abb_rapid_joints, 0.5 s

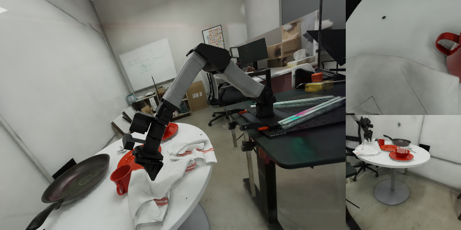R joints 23 134 95 -10 -8 -9, 508 232 70, 54 38 -75, 57 -82 -1, 30. Camera 280 567 391, 22 -93 -30, -94 -12 -30
MoveAbsJ [22.7,133.6,94.9,-10.3,-8.4,-8.7], vmax, fine, tool0;
g_MoveTo 29.7;

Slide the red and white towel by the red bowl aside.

MoveAbsJ [24.2,137.7,100.5,-12.6,-6.6,-7.1], vmax, fine, tool0;
g_MoveTo 29.5;
